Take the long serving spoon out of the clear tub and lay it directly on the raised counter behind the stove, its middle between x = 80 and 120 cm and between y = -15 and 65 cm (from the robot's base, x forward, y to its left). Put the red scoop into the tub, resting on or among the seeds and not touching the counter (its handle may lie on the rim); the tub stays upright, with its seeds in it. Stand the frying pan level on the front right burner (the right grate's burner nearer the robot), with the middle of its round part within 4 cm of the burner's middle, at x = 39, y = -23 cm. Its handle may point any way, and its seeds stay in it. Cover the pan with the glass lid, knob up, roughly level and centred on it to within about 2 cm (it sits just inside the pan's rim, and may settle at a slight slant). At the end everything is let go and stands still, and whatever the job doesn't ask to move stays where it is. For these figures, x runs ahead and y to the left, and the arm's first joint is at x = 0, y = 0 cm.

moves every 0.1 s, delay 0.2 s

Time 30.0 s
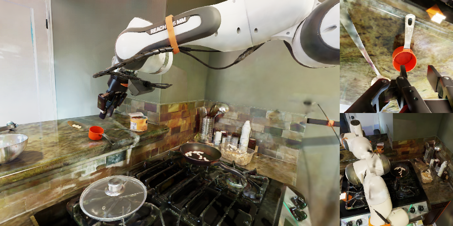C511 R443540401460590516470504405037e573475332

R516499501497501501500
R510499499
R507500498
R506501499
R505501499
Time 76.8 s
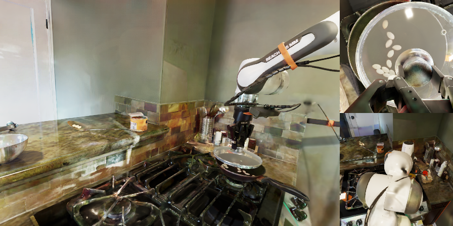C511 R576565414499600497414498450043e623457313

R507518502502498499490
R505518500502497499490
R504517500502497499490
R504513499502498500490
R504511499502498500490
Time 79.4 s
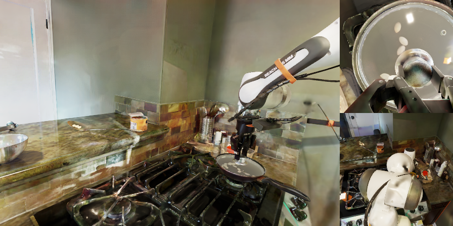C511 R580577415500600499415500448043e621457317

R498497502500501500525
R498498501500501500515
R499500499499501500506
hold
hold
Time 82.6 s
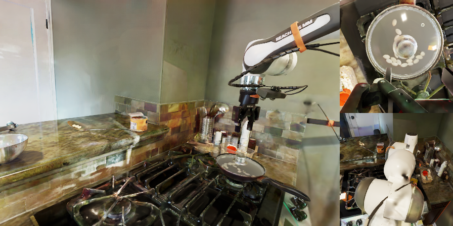C511 R579548416500600498414499448075e627457309

hold
hold
hold
hold
hold
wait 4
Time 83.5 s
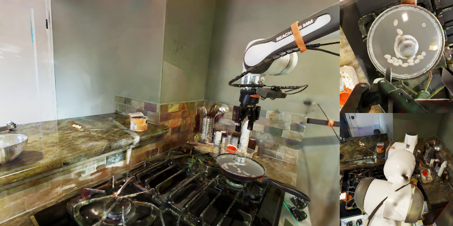C511 R580548416500600499414500448075e627457308

hold
hold
hold
hold
hold
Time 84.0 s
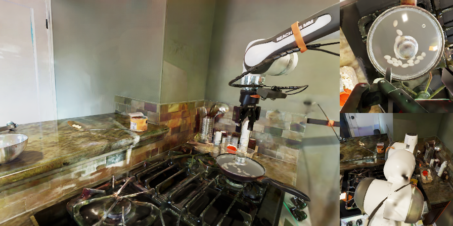C511 R580548416500600499414500448075e627457308

done
